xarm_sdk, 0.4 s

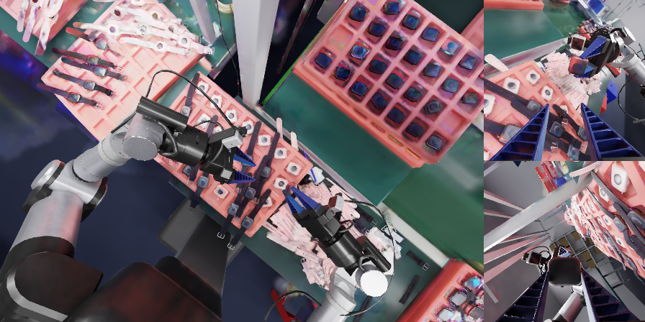R 369 -52 209, 23 97 -10, -47 2 -88, 45. L 347 62 218, 27 -87 -41, -65 -48 59, 45. Camera 369 115 801, -3 -2 -100, 63 -78 -1
right.set_servo_cartesian([369.3, -51.5, 209.0, -96.6, 27.3, -16.1])
right.set_gripper_position(367)
left.set_servo_cartesian([346.7, 62.3, 218.4, 124.8, -44.2, -8.8])
left.set_gripper_position(368)

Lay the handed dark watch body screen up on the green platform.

right.set_servo_cartesian([425.2, -83.4, 197.3, -110.2, 7.2, -23.7])
right.set_gripper_position(262)
left.set_servo_cartesian([348.8, 92.3, 205.4, 135.6, -26.8, -4.7])
left.set_gripper_position(363)
